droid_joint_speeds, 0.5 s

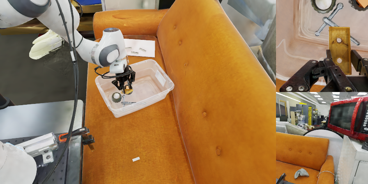R joints 79 69 -24 -95 22 152 105, 379 454 157, 13 -22 -97, 85 52 0, 39. Camera 360 -199 984, 7 60 -79, 99 -12 0

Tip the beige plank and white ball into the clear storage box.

[-0.48, 0.02, 0.31, 0.26, 0.32, 0.05, -0.06, 1.00]
